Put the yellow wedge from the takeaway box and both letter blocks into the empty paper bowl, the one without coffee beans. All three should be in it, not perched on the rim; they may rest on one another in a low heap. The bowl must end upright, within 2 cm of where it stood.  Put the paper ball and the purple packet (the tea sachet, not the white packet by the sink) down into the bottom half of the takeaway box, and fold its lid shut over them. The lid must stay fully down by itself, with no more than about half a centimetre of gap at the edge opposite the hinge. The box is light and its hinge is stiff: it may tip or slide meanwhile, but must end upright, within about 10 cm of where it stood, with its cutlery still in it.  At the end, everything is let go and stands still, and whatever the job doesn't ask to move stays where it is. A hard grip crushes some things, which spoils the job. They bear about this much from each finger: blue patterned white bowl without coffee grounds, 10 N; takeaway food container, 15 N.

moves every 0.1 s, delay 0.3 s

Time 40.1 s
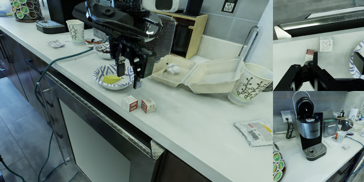C536 R499561336501600503437499577066e386452333

hold
hold
hold
hold
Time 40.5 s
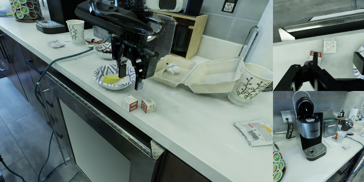C536 R499561334500600500438500578066e387453333

hold
hold
R500512500501499500489
R501523500501499500489
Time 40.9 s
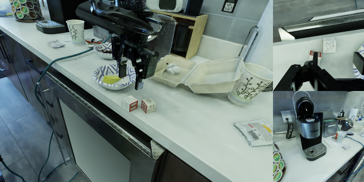C536 R499561335500600499438500578066e387453333

R501531500501499500491
R503530500
R504527501
R504522501502498498500
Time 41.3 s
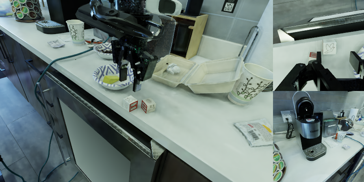C536 R499564334498600499438500578055e388454333

R504518502502498497500
R504514502502498497500
R503510503503498497500
R502510503503498497500
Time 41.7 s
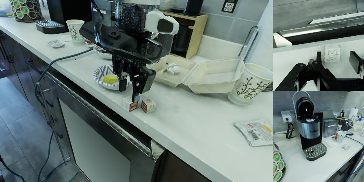C536 R499571334497600498438500578055e391457334

R502510503503498498500
R501511503503498498500
R501511503503498498500
R502511504503498497500
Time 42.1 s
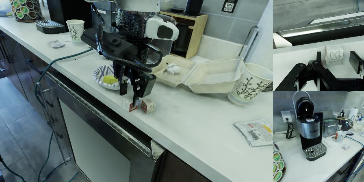C536 R500574334498600497438500578055e392458334

R502508504503498497493
R501506504503498497493
R500504504503498498494
R500504504503498498500
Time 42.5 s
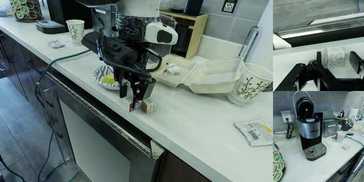C536 R500576334497600497437501578054e393459334

R500504504503498498500
R500504504503498498500
R500503504503499498500
R499502503503500499500
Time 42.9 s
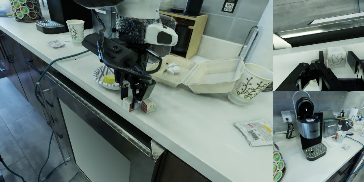C536 R500577333498600497437501578047e393459335

hold
hold
R499498500501500499460
R499498500500500500460
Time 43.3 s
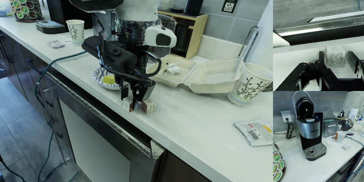C536 R500578335499600499436500577047e393459334

R498498501500500500460
R498497501500500500464
R498498500500500500469
R498498500500500500469
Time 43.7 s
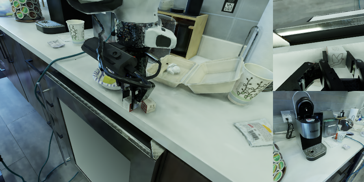C536 R500578334500600500436500577033e393459334

R499498500500500500469
hold
hold
hold
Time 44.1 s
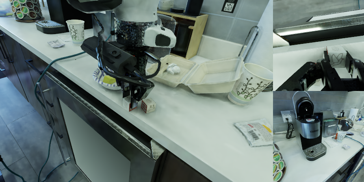C536 R500578335500600500436500577031e393459334

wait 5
R497483504
R495466509500498500490
R488449522500496500490
R481439532499494501490
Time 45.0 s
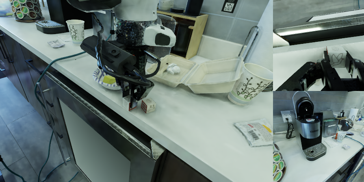C536 R500577335500600500436500577031e392458334

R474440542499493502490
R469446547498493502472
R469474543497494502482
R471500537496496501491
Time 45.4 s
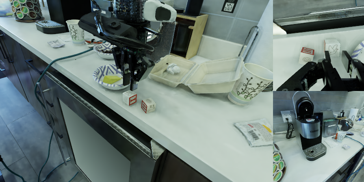C536 R499564342501600502433499574023e387453334

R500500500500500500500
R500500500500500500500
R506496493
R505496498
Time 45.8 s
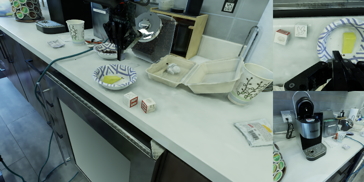C536 R491554357500600504427498569000e379448336

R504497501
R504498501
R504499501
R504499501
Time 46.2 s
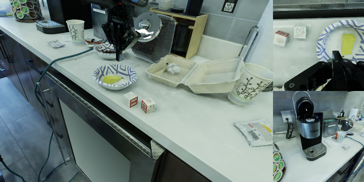C536 R491554356500600504428498569000e379448336

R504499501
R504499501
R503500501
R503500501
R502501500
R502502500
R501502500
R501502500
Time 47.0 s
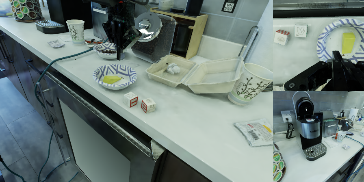C536 R492553356501600504428498569000e379448336

R506512490499503501540
R511522480499506501540
R514528474498507501540
R518533470498509500540
R519535469498510500534
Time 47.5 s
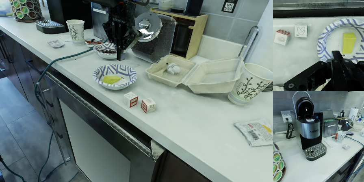C536 R492554355501600503428498570007e380448336

R519532471499510500526
R518529474499510500517
R516524479499509499508
R514519483499507499500
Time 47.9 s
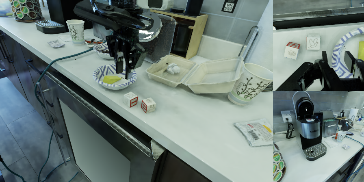C536 R495563346499600501433499574041e385452336

R511513489500506499500
R508511494500505499500
R506511497500504499500
R504511499500503499500
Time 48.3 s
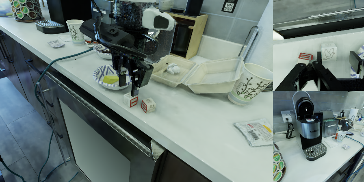C536 R499571340499600500437499578054e390456336

R504510499500503499500
R503510500501503499500
R503510500501503499500
R503507500501503499500
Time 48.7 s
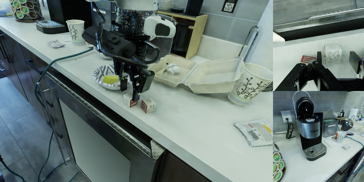C536 R499574339498600500438499579054e392458336

R503507499
R503506499
R503504499500502498492
R503503499500502498492
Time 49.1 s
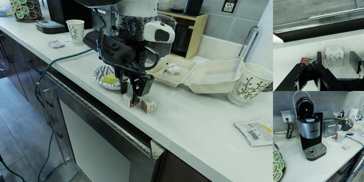C536 R500576339498600500439499579054e393459336

R502502499500502499494
hold
hold
hold
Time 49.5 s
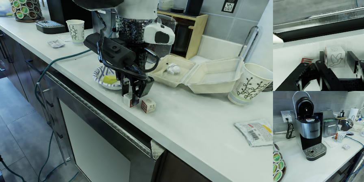C536 R500577339499600500439499579045e393459336

hold
hold
hold
hold
